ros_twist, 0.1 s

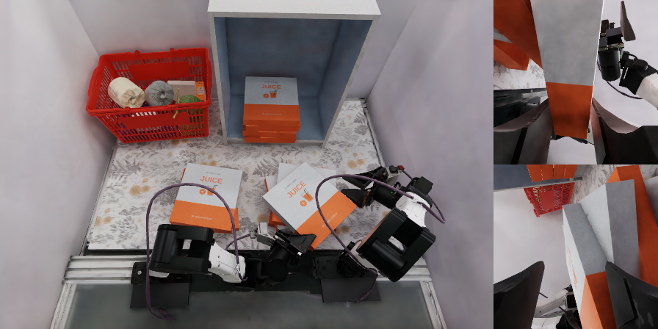R 235 -312 158, 73 63 -27, -20 -17 -96, 68. L 65 -166 127, 75 -64 -14, 11 -8 99, 38. Camera -168 29 962, 52 -1 -86, -3 -100 0

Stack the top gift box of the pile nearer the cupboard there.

right_twist: {linear: {x: 0.000, y: 0.000, z: 0.000}, angular: {x: 0.00, y: 0.00, z: 0.00}}
right_gripper: {position: 0.068}
left_twist: {linear: {x: 0.045, y: 0.059, z: 0.024}, angular: {x: -0.19, y: 0.06, z: -0.02}}
left_gripper: {position: 0.000}
